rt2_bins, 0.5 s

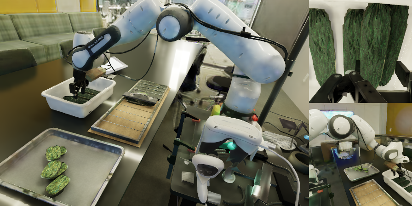R 789 65 92, 19 2 -98, -12 99 0, 59. Camera 123 716 586, 28 -82 -50, -92 -38 12

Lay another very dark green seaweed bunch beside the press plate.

0 128 127 108 128 128 128 87
